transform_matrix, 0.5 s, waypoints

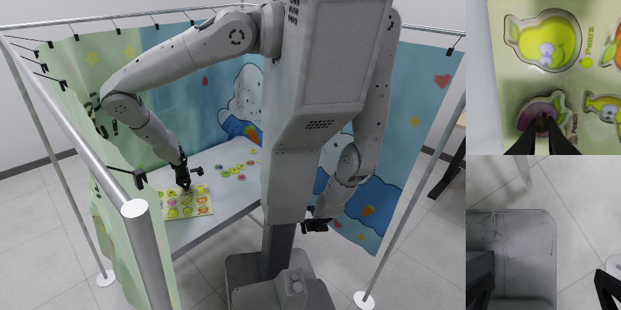R 85 -210 -210, 39 0 -92, 0 -100 0, 89. L 230 430 30, 5 -13 -99, -100 -8 -4, 12. Base. Head 17 69. Camera -868 325 968, 82 -10 -56, -12 -99 0
right matrix: 0.922 -0.003 0.387 0.085 -0.005 -1.000 0.002 -0.210 0.387 -0.004 -0.922 -0.210; gripper: 0.089
left matrix: 0.073 -0.996 0.053 0.230 -0.989 -0.079 -0.127 0.430 0.130 -0.043 -0.991 0.030; gripper: 0.012
base: 0.000 0.000 0.000
head: 0.303 1.203

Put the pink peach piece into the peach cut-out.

right matrix: 0.922 -0.003 0.386 0.085 -0.005 -1.000 0.003 -0.210 0.386 -0.004 -0.922 -0.210
left matrix: 0.073 -0.996 0.051 0.229 -0.989 -0.079 -0.126 0.436 0.130 -0.041 -0.991 0.027; gripper: 0.009
head: 0.303 1.205
